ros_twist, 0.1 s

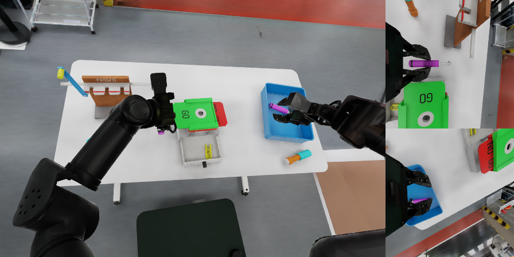R 519 -359 138, 56 11 -82, 75 -49 44, 40. L 527 142 105, 34 -1 -94, 1 -100 1, 24. Camera 176 188 850, 37 -21 -91, -16 -97 16

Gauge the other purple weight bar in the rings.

right_twist: {linear: {x: -0.023, y: 0.048, z: 0.020}, angular: {x: 0.04, y: 0.04, z: 0.01}}
right_gripper: {position: 0.042}
left_twist: {linear: {x: 0.002, y: -0.008, z: 0.044}, angular: {x: 0.02, y: -0.04, z: -0.12}}
left_gripper: {position: 0.000}
